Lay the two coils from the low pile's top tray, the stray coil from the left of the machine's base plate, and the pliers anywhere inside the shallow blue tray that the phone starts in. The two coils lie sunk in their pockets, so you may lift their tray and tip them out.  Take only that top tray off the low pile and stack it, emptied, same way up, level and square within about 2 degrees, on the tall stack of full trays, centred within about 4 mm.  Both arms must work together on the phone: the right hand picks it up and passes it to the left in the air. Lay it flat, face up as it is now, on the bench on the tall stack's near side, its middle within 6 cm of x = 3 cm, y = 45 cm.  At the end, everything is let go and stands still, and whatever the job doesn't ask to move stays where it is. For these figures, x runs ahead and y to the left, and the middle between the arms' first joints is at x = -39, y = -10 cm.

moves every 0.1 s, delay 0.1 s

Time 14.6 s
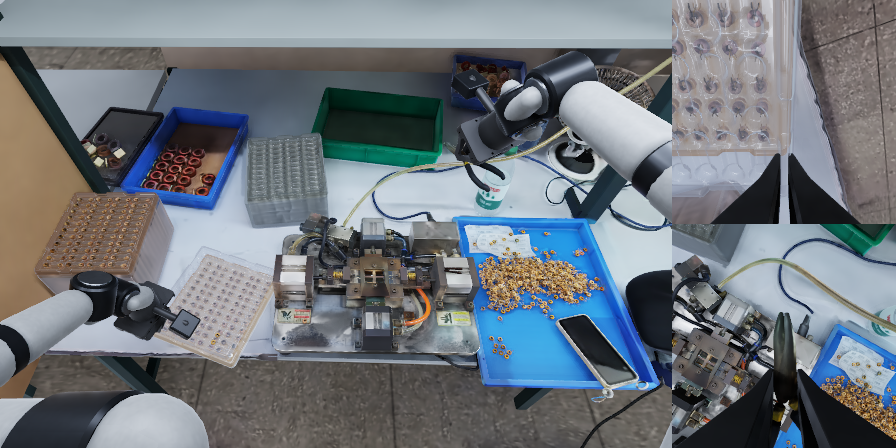C551 R554622394476587544588500548015e580562293 L405698345492600503465500406004e406592274

L498495501
L500496500
L499496501
L499496501
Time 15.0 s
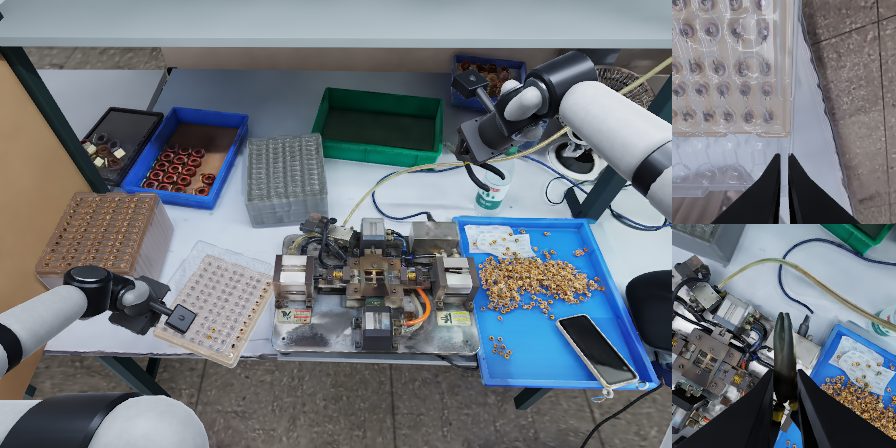C551 R554622394476587544588500548015e580562293 L405696346491600504465500406004e406590274

L499497500
L499498500
hold
hold
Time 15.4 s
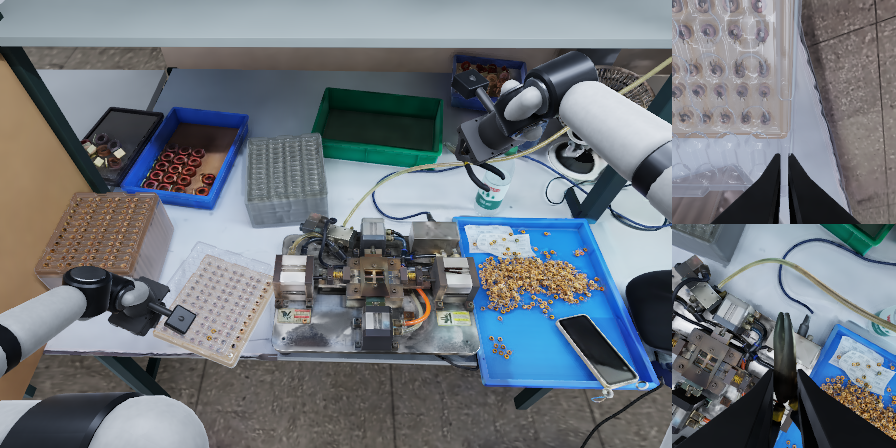C551 R554622394476587544588500548015e580562293 L405696345492600503465500406004e405589273

hold
L496488497
L492478494
L487459490
L484447487
L504448490504504502496
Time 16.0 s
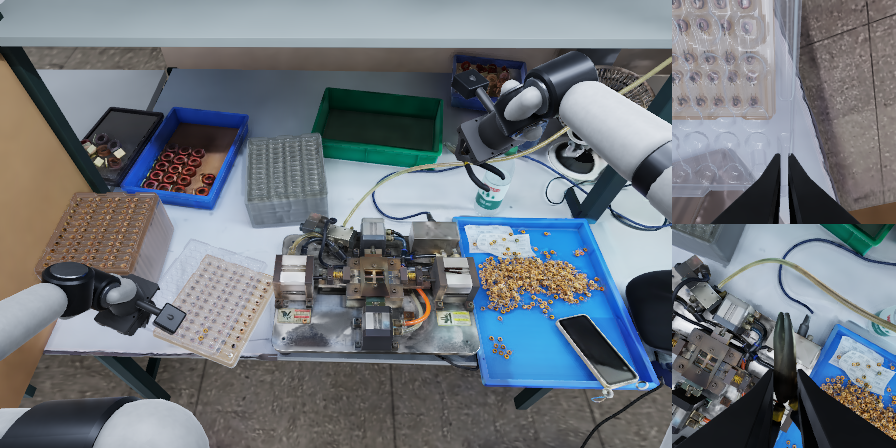C551 R554622394476587544588500548015e580562293 L403686341492600502465499406004e404582268

L523455495506507503496
L538474501505508502496
L534485505504507503496
L531491506504506504496
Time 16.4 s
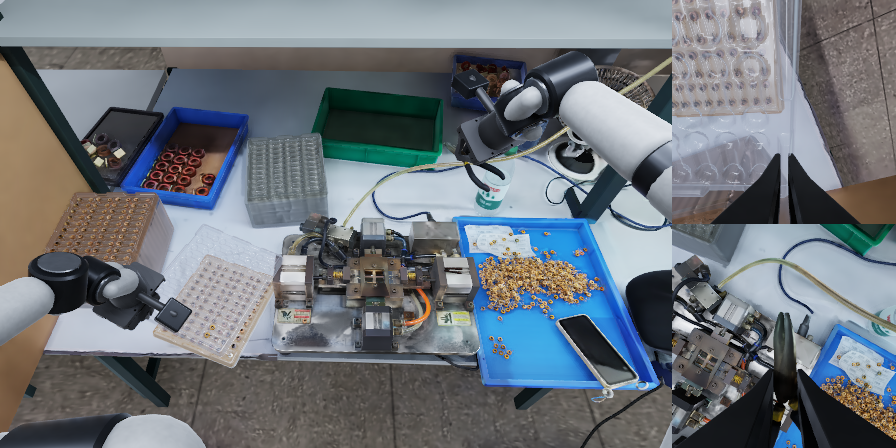C551 R554622394476587544588500548015e580562293 L413671339491599508457504410004e404572261

L524495504503505502496
L525494506503505501496
L529494507504506503496
L539493507504508502496
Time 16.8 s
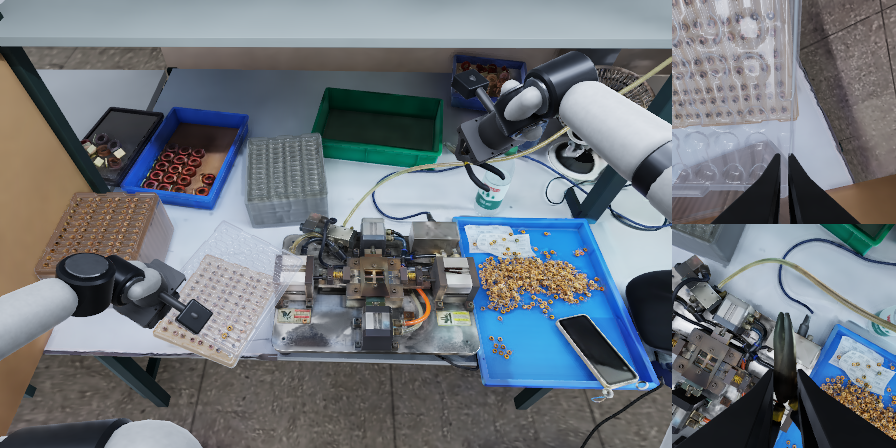C551 R554622394476587544588500548015e580562293 L422669340488599512452505412004e404571260

L529495506503506501496
L524494506504505502496
L529494507504506503496
L541493507504508502496
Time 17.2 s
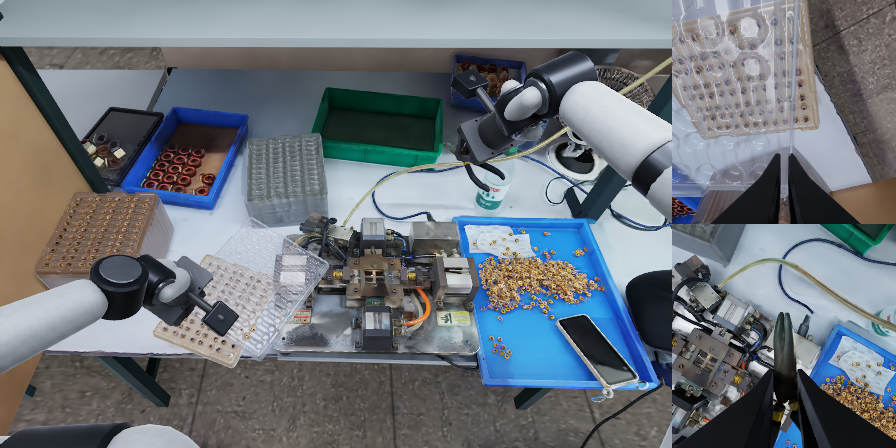C551 R554622394476587544588500548015e580562293 L433667341487598517446507416004e405572262

L529494507503506501496
L526494506503506501496
L530494506504506502496
L541492506505508502496
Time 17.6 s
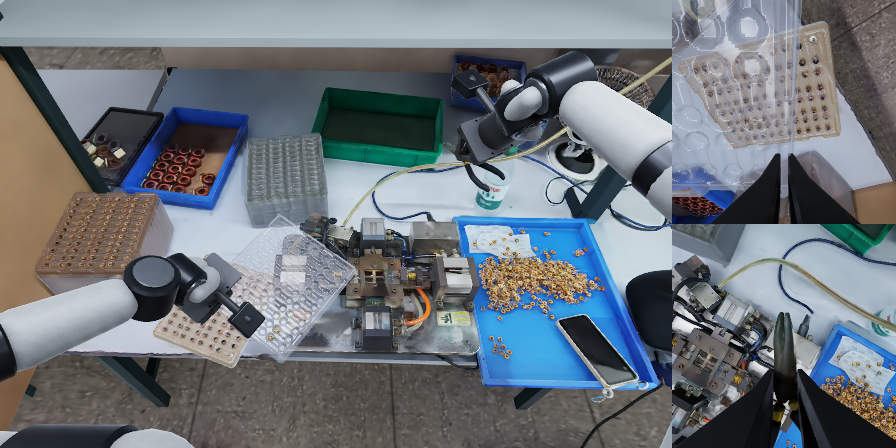C551 R554622394476587544588500548015e580562293 L445665342486597521440509421004e406573266

L531494505504506501496
L527495507504505501496
L531495507504506502496
L541493507505508502496
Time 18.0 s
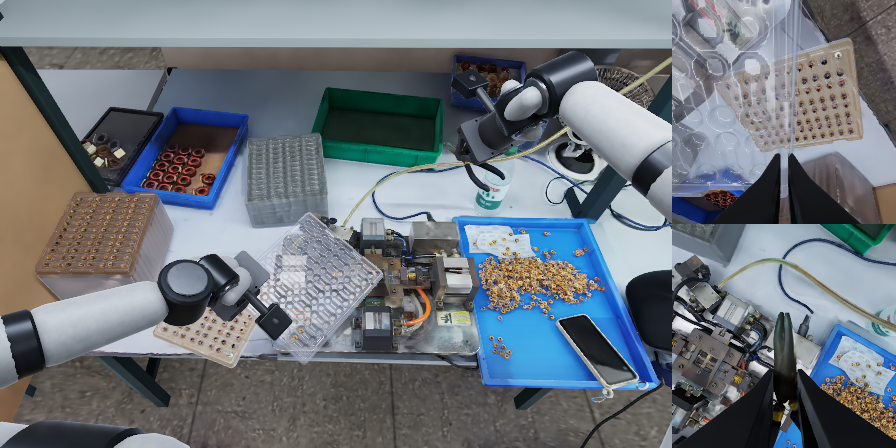C551 R554622394476587544588500548015e580562293 L456663344486595526434511426004e407576271

L531494505504506501496
L529495505504506500496
L532495506505506501496
L541494507506508501496
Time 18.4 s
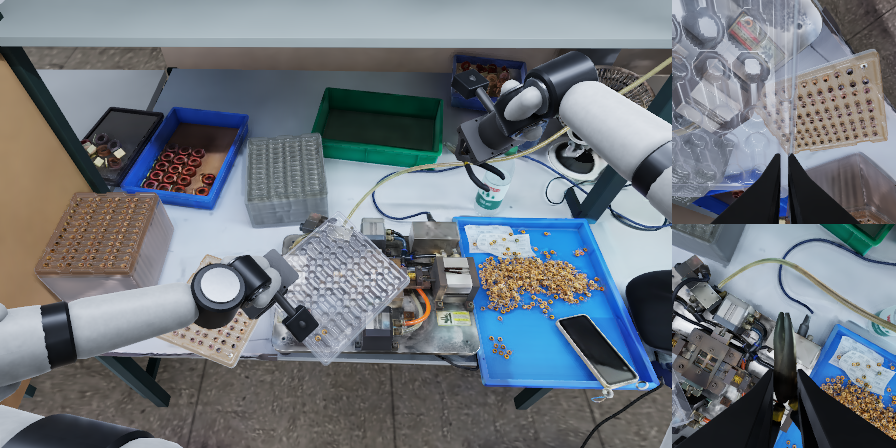C551 R554622394476587544588500548015e580562293 L468662345486594532428513431004e410579277

L531495505504506500496e512501517
L529496505505506500496e513500517
L533495509507506501496
L542495509507508500496
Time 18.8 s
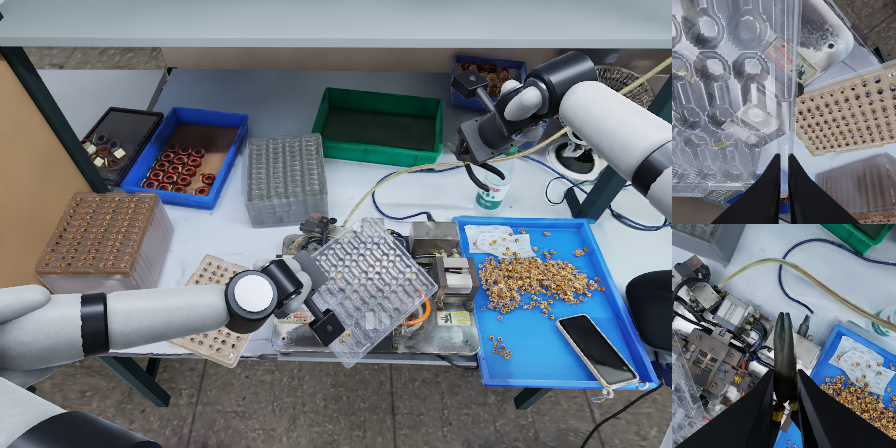C551 R554622394476587544588500548015e580562293 L480661346488592538423515438004e415580283

L530496505504506500496
L526497506505505500496
L531498507507506501496
L541498507507508500496
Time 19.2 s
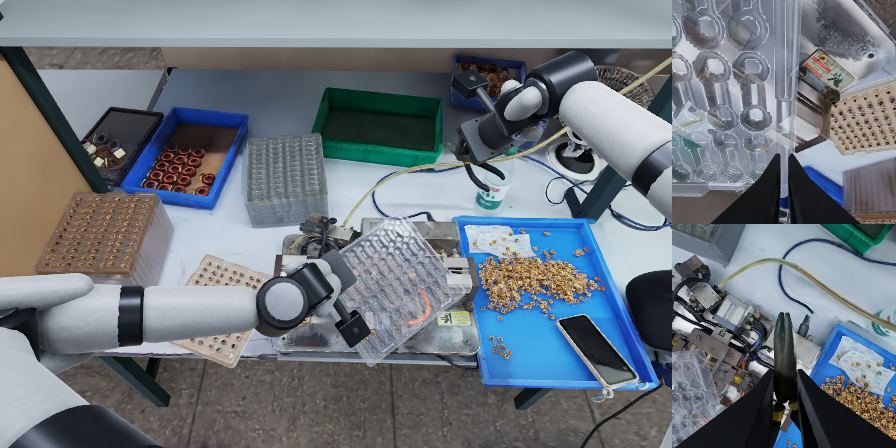C551 R554622394476587544588500548015e580562293 L492660348491589544418519445004e420584290

L531497504505506500496
L527498506506505500496
L532500506507506500496
L541499507507508499496
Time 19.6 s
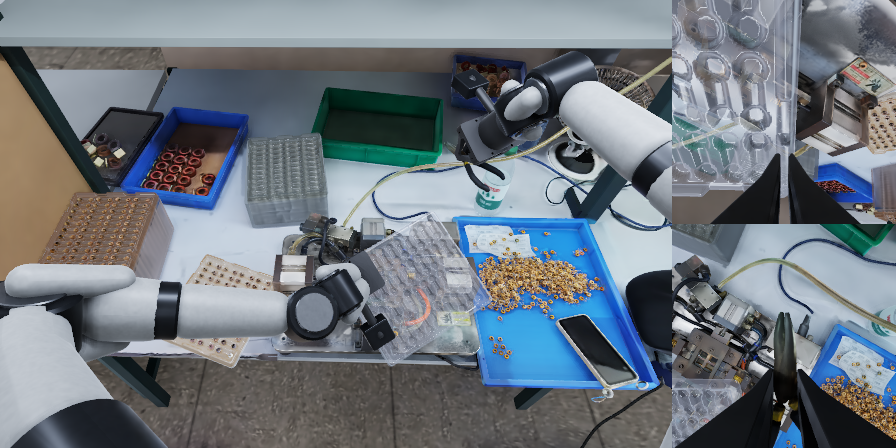C551 R554622394476587544588500548015e580562293 L504660350494586551414522454004e427587296

L531498503505506499496
L528499504505505499496
L533500505507506499496
L542500506508508499496
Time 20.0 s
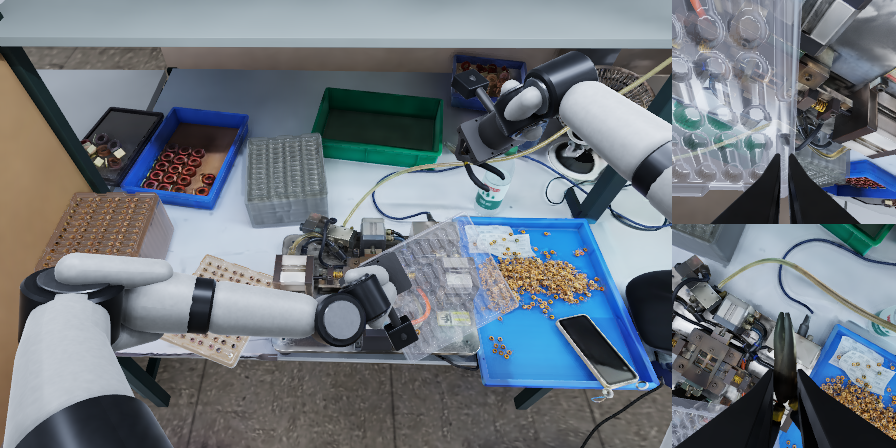C551 R554622394476587544588500548015e580562293 L516660352499581558411526462004e434590301

L531500501505506499496
L530500502505506499496
L534500505507507499496
L542500504507508499496
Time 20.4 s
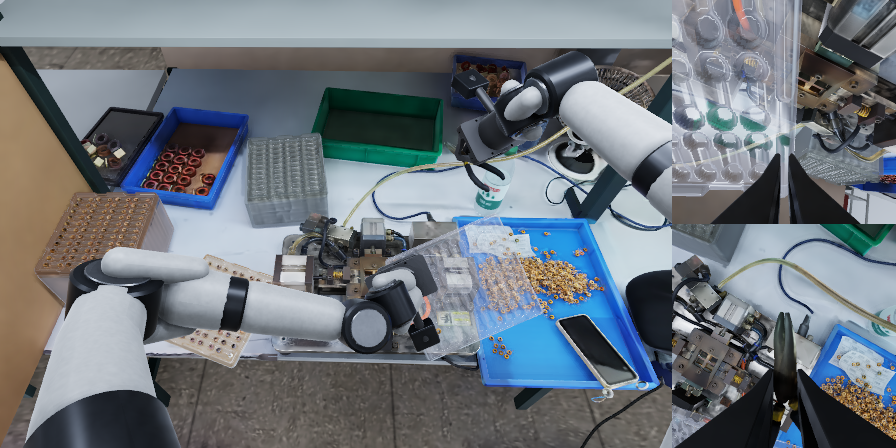C551 R554622394476587544588500548015e580562293 L527660353504577564408528472004e442593305

L533499501505507498496
L532499502505506498496
L535500504507507499496e526504506
L543500503508509499496e531505506
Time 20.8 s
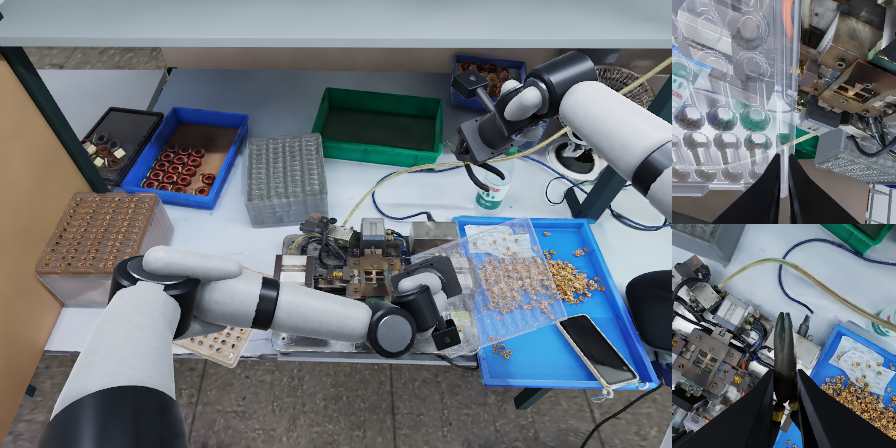C551 R554622394476587544588500548015e580562293 L539661355509572569407530480004e450596308

L534497500506507498496
L532496502505506498496
L536498504506507499496
L543499503508509499496
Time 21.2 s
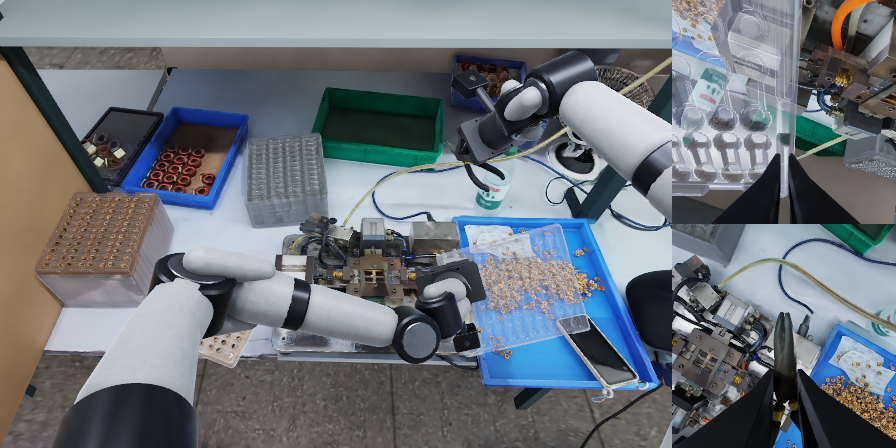C551 R554622394476587544588500548015e580562293 L550661356515567573406531490004e460598309

L534497499505507498496
L532499499506507498496
L536501502509508498496
L541502500509509497496
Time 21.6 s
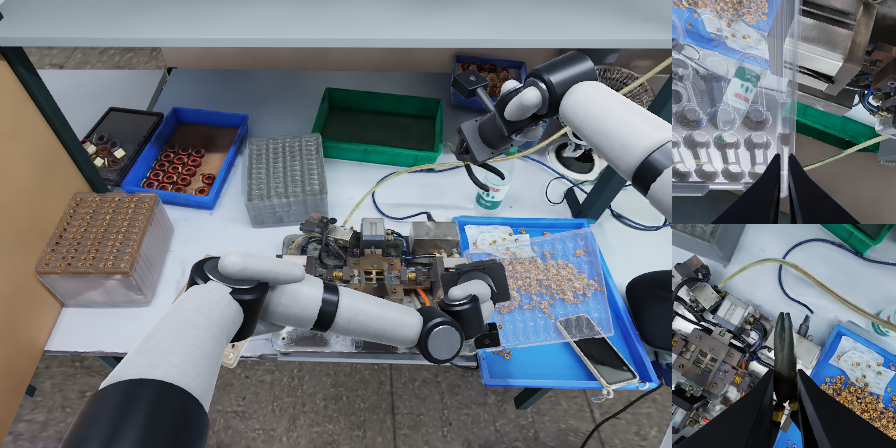C551 R554622394476587544588500548015e580562293 L563661359522560577406533501004e469601309

L542504494512510495496
L538507493516510493496
L527513490516509492496
L522511490516508491496
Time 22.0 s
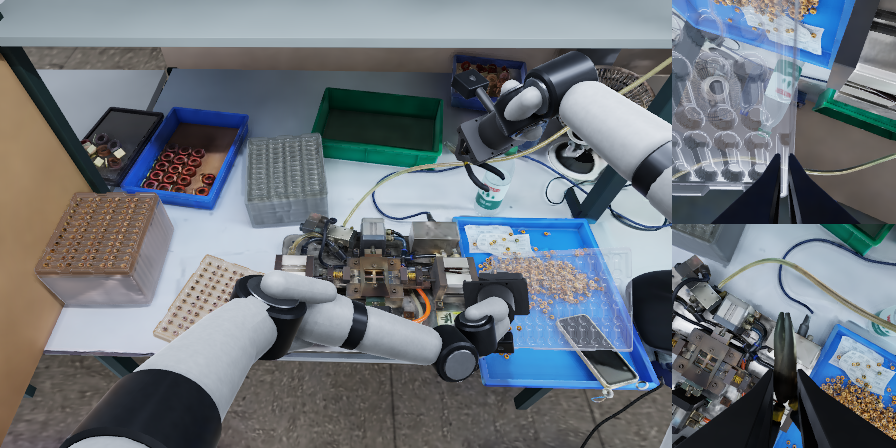C551 R554622394476587544588500548015e580562293 L575665358534543583409536519004e478608307

L515509489516507490496
L511507487516506490496
L506503485515504490496
L503500485515503490496
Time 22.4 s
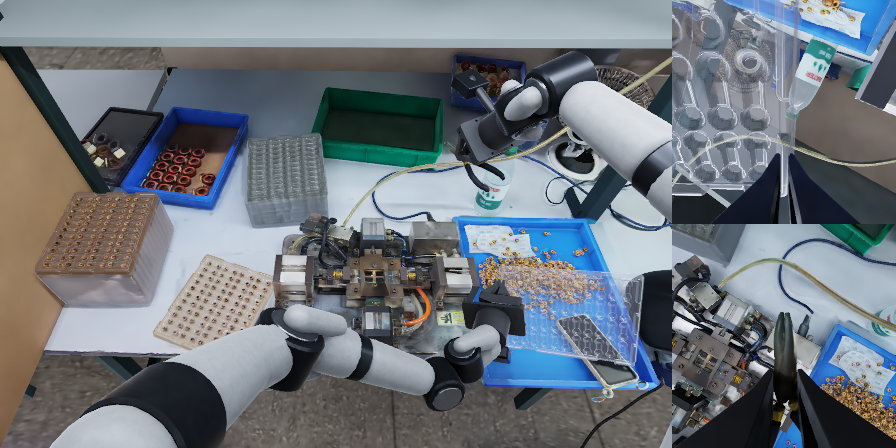C551 R554622394476587544588500548015e580562293 L578670355545519588415540535004e483619301

L502498485514503490496
L501498487511502492496
L502497489509502494496
L504495492506502496496
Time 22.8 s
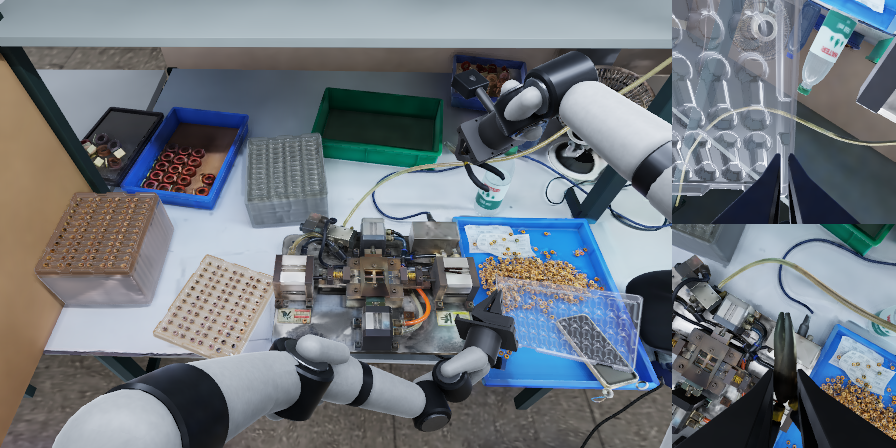C551 R554622394476587544588500548015e580562293 L577671351547499588420542543004e486627296

L503495493505502496496
L503495493506502496496
L502497492506502496496
L503497492506502495496
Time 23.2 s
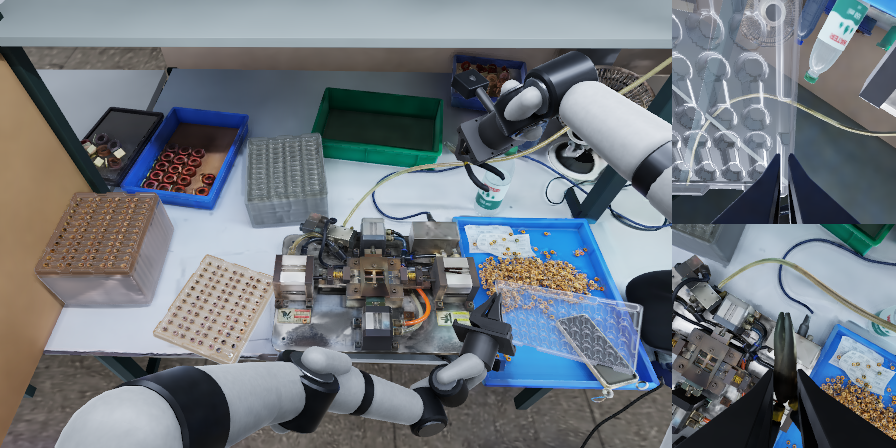C551 R554622394476587544588500548015e580562293 L576671350547490588422542547004e487631293

L503496491506502495496
L503496493505502497496
L504495495503502498496
L505495497
